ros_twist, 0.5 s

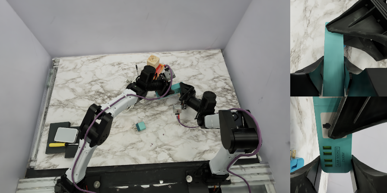R 440 -230 95, 72 66 -21, 16 14 98, 50. L 435 -181 99, 17 -93 -34, -96 -23 15, 31. Camera -3 -21 889, 45 -1 -89, -6 -100 -1

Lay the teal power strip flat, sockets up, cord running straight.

right_twist: {linear: {x: 0.000, y: 0.000, z: -0.001}, angular: {x: 0.00, y: 0.00, z: 0.00}}
right_gripper: {position: 0.008}
left_twist: {linear: {x: 0.000, y: 0.000, z: 0.000}, angular: {x: 0.00, y: 0.00, z: 0.00}}
left_gripper: {position: 0.053}
